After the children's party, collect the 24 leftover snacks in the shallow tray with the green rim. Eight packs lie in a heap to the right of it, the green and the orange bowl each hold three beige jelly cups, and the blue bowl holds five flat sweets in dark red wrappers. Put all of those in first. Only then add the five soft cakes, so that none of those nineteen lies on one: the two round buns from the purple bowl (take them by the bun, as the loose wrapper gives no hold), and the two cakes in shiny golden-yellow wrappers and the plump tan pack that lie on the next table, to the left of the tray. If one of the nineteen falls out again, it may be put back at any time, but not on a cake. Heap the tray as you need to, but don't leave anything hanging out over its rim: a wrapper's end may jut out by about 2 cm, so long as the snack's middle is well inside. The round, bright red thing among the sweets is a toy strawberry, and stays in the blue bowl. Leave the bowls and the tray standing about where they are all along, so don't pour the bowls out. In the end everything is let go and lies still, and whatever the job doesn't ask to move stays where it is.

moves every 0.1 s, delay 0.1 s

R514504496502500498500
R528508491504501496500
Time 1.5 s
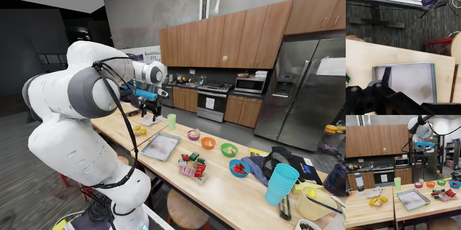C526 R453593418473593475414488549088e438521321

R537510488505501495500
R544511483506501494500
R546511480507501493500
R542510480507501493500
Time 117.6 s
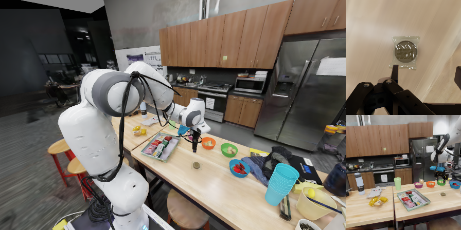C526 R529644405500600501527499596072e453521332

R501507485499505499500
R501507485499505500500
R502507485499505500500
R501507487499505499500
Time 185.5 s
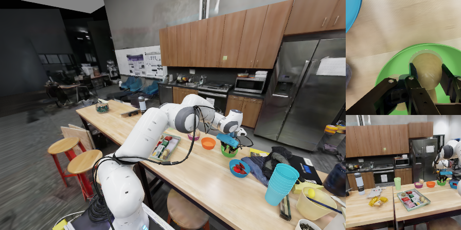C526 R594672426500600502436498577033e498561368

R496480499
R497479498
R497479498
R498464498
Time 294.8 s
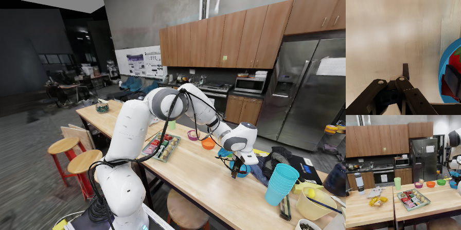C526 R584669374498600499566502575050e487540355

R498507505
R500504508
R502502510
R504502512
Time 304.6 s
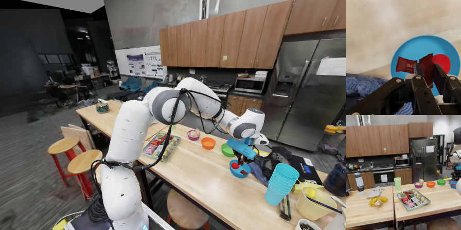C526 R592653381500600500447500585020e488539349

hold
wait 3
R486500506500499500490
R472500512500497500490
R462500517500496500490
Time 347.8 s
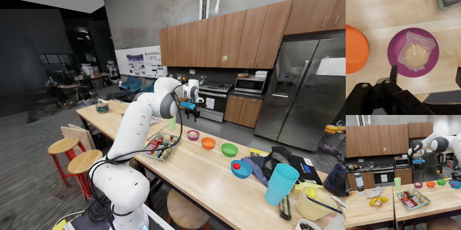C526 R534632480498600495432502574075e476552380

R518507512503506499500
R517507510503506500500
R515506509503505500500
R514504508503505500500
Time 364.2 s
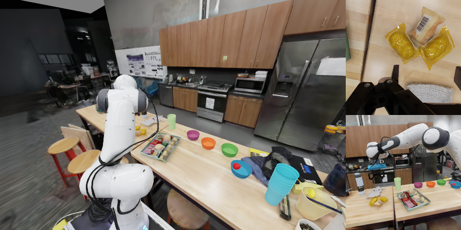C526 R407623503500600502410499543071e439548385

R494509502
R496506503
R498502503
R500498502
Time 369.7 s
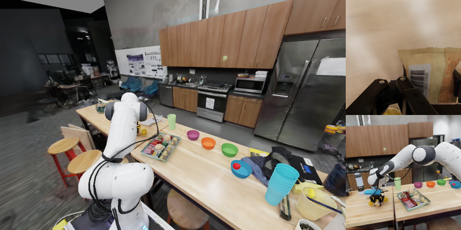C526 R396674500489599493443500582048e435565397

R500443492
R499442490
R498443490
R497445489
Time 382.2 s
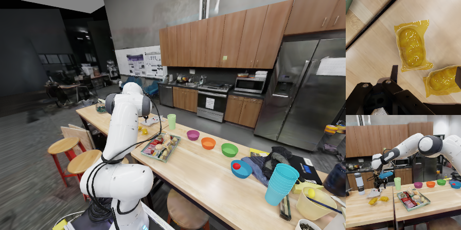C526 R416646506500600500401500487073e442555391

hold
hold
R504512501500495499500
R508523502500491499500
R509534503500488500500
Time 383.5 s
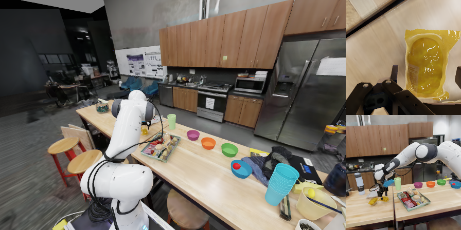C526 R419672506500600498405499467073e444565397

R500520502
R501512502
R502506502
R502502503
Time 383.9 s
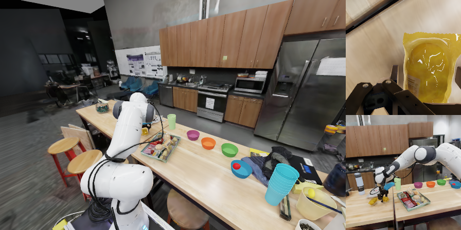C526 R419676506500600498406499467073e444567398

R502500503
R502500502
R502500502
R503501501502500499460
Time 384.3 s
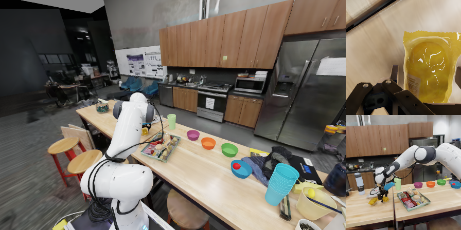C526 R419677507499600499406499467073e444568398

R502501499501500499460
R501500498500500499460
R500498498500500499460
R499498497500500500460
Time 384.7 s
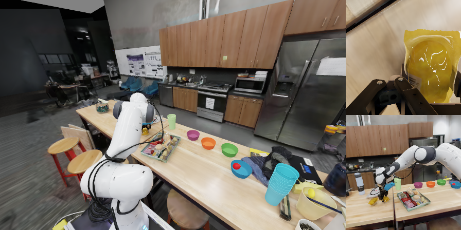C526 R419677507500600500406500467050e444567398

R499499497500500500460
R500499498500500500460
R500499498500501500460
hold
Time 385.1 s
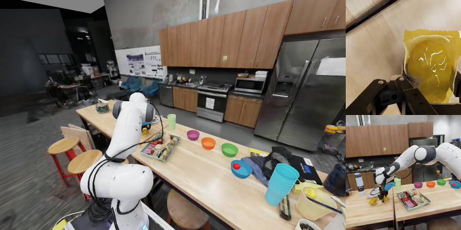C526 R419677507500600500406500467050e444567398

hold
hold
hold
R499492500
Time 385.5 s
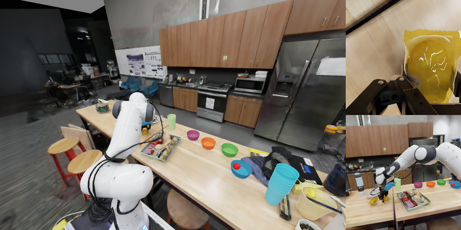C526 R419677507500600500406501467050e444566398

R499485499
R500473498
R500464495
R499457493
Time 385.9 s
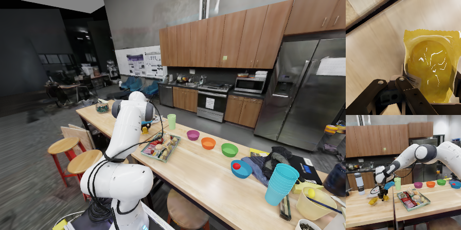C526 R419673508501600502405501467050e443564397

R499454491497500501490
R499454491497500501490
R498455492497499501490
R497457492497499502490
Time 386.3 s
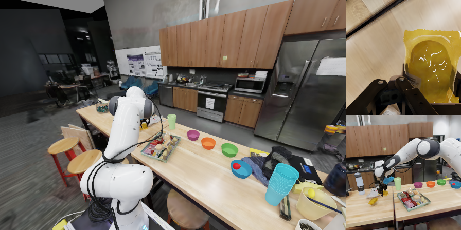C526 R420657507502600503405503469050e443558393

R496457493496499502490
R496470494496498502490
R497483497497498502490
R496494499497498503490
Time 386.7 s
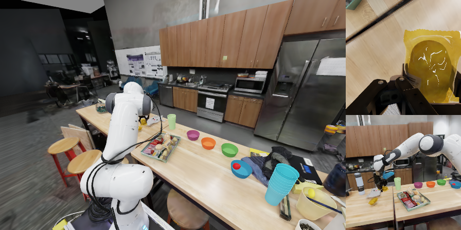C526 R420647506502600503405503469050e443553390

R496500499497498503490
R497501499497498503490
R497501500497498503490
R497501501498498502490
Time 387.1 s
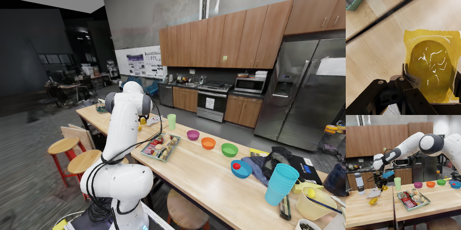C526 R420647505502600501405502469050e443553390

R498501503
R499501504
R499502504
R500502503
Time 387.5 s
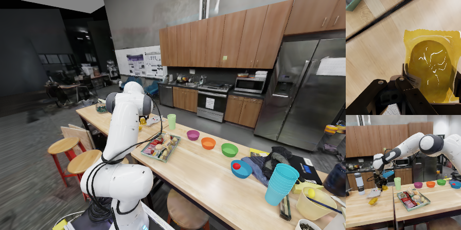C526 R419646505500600500405501467050e443554390

R500501502
hold
hold
hold
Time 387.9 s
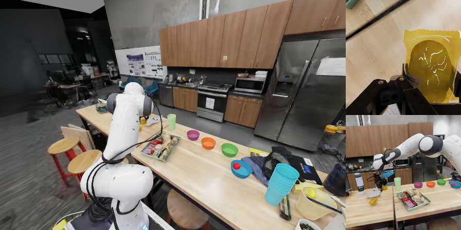C526 R419647506500600500405500467050e444554391

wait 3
R507499486500505500490
R514500473500510500490
R521499461500514500490
R525498453501517499490
R527496447502518499490
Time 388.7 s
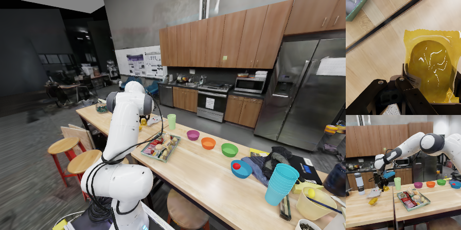C526 R423648501499600498403499476050e445550387

R527496444502519499490
R528497442502519498490
R529497442502519498490
R529497443502519498490
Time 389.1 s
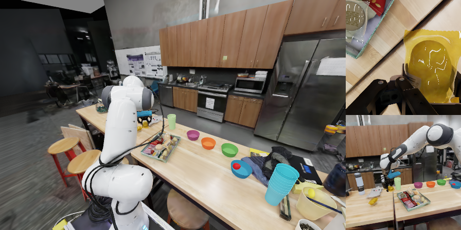C526 R428647489499600498401499490050e447542379

R529497444503519499490
R529497444503520499490
R529497445503520499490
R528497445503520498490
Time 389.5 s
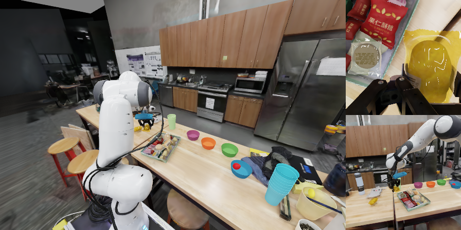C526 R436647476499600497400499506050e447534369

R528497445503520498490
R527500446504520498490
R527502447504519499490
R525511451504519499490
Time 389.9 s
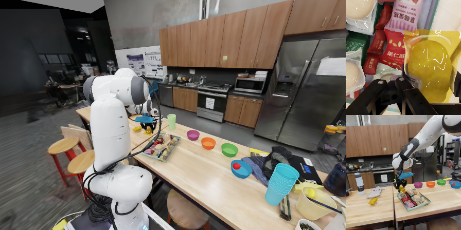C526 R443648461499600497403500525050e447528358

R524518454504520499490
R518530465503516499490
R512538475503512499490
R507538485503508499490
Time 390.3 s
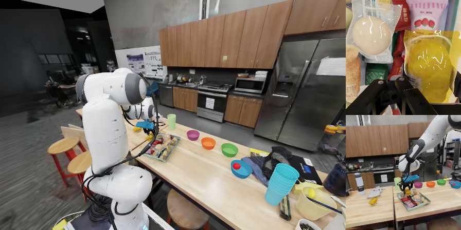C526 R448654452499600497407500537050e447526353

R505536493503505499490
R505529497503504499490
R506522499503503498490
R507514500503503498514
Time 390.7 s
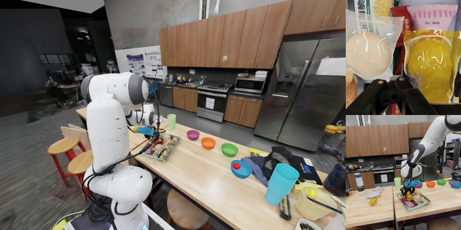C526 R448664449498600498409499540050e448527357

R507507500502502498512
R507503499502502498512
R507501500503502498506
R507501500503502497500
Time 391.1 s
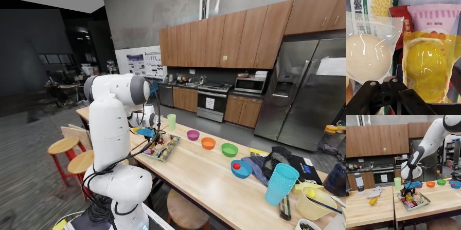C526 R448666449498600498409499541062e448528358

R507501500503502497500
R505501498502502498500
R503501497
R501500497
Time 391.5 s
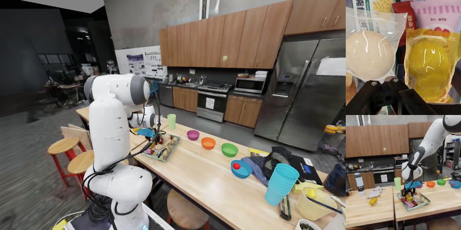C526 R449666450500600500409500542061e448528358

R500499498
R500498498
R500476499
R499454499
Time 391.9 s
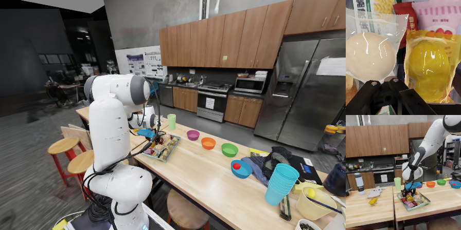C526 R450666450500600501409500542061e448527356

R495437503500504500500
R489427507499508501500
R478439518499511502500
R469456526499511503500
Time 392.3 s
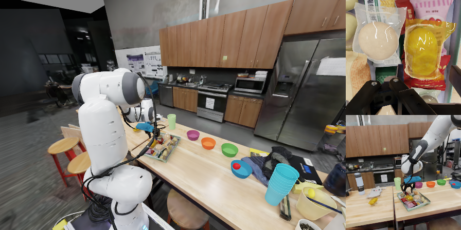C526 R450648452503600503412501548061e445524349

R466473530498511504500
R464488535497511504505
R464497539497511504505
R464503542497510504500
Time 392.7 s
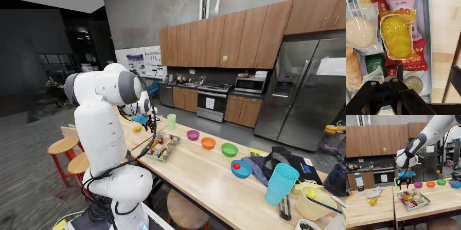C526 R441640460502600505418499558066e444524349

R464505545496510504500
R465506546496510503500
R466505546496510503500
R466505546497510502500
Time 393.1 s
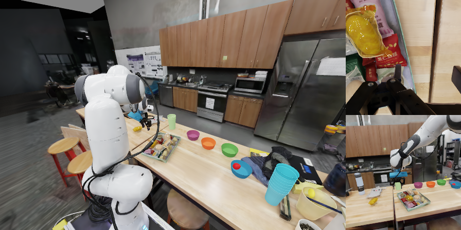C526 R433640470500600506424497565066e444527357

R466504546497511502500
R466504545497510502500
R466504545497510502506
R466505546497511502506
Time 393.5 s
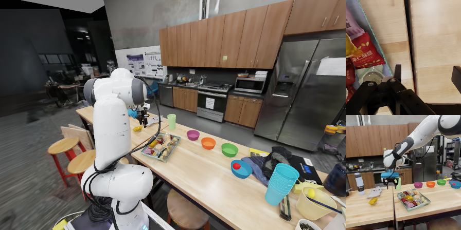C526 R423639483500600507433495574067e443533367

R467506545496511502505
R467506546496511502500
R467507547497511502500
R469507547497510502500
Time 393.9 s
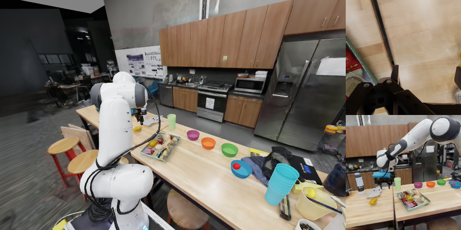C526 R415639493499600507441494580072e441538375

R468509546497510501500
R469510545497510501500
R471510543497510501500
R477510535497508501500
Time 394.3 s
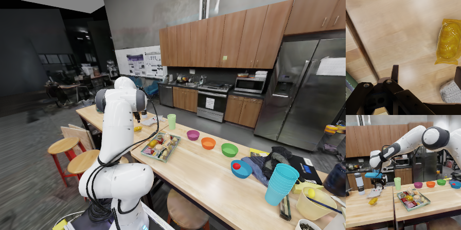C526 R407638504499600508450493586072e437547385

R482514529497506501505
R485517524497505501505
R487518520497504501505
R489518517497503501500
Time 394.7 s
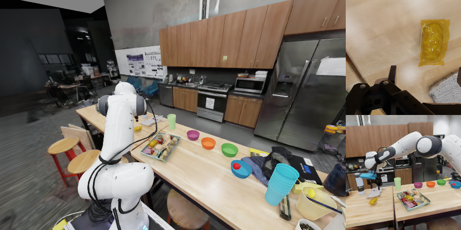C526 R401641512499600508456492589077e434556392

R490516514497503500500
R492515512497502500500
R492513510497502500500
R492513509497502500500
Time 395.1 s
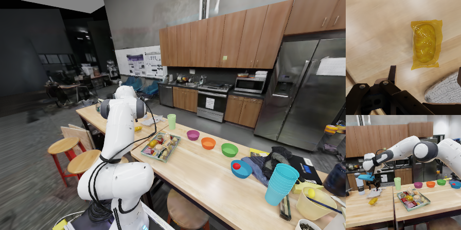C526 R399643516499600508458492590078e432561395

R493513509497502501500
R494513507497502501500
R496511505497501501500
R497510502497500500500
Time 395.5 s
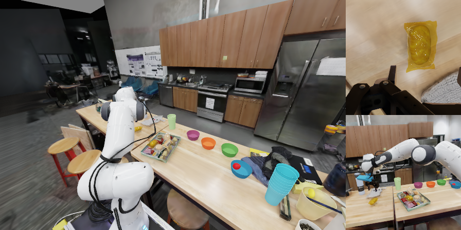C526 R398644518499600509460492591078e431565396

R498509500497500500500
R498508499497500500500
R498508499497500500500
R498506500
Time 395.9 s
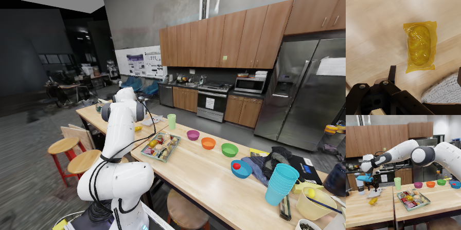C526 R398646518500600507460493591078e430567397

R498504502
R498501502
R499498501
R499498500
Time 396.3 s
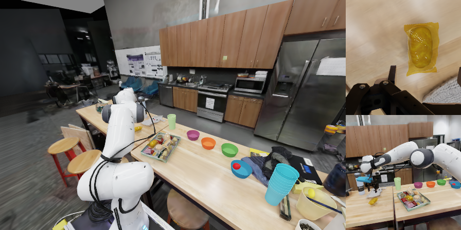C526 R397647518500600506460494592078e430569398

R499498499
hold
hold
hold
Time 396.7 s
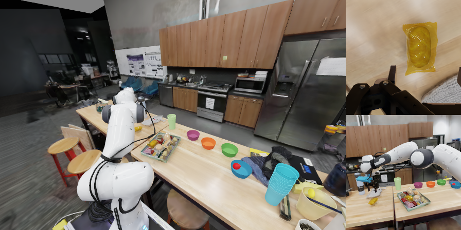C526 R397647519499600506460494592078e430570398

hold
hold
hold
R501511502500497500500
R501523505501495500500
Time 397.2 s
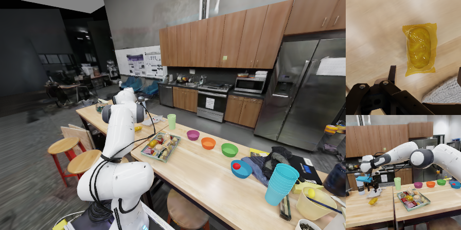C526 R397647518499600506460494592078e430570399

R501534507501494500500
R500541510503493500500
R499543511503494501500
R499543510504494501500
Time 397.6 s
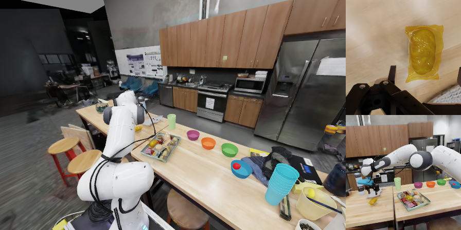C526 R397657519499600505455495589078e429574400

R499541509503496500500
R500540509503497500500
R500536509503498500500
R499533510503499500500
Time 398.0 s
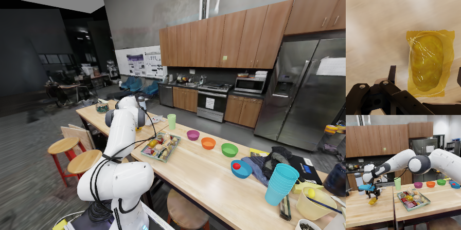C526 R397669520498600506453494588078e429579402

R499526510503499500500
R499520511503499500500
R499512511504499500500
R499506511504499500500
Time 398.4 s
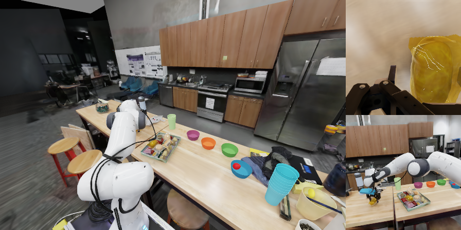C526 R397676520498600505453495588078e429583403

R499502510504499500500
R499501509503499499500
R499501509503499499500
R499501508503499499500
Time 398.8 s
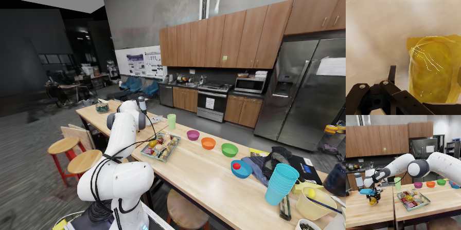C526 R397676521498600506453494588078e429584403

R500502507503499499460
R501502505502499499460
R502501503501500500460
R501500501500500500460
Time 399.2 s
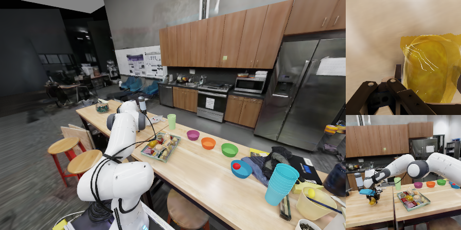C526 R397677522498600508452492587056e429585403

R501500500500500500460
R501500499500500500460
R500500499500500500460
R500500499500500500460
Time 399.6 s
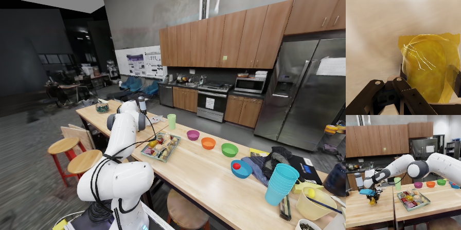C526 R397677523499600509452492587055e429585403

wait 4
R500493496
R501487493
R502475489
R504463484
R504453483
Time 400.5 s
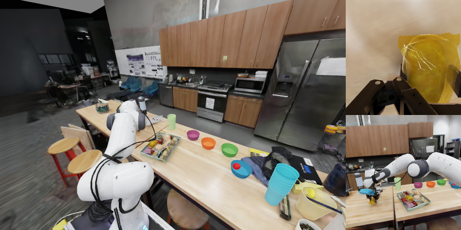C526 R397673523499599510452490587055e429582402

R505448483
R504448484497501500490
R504450483496501501490
R503451483496501501490
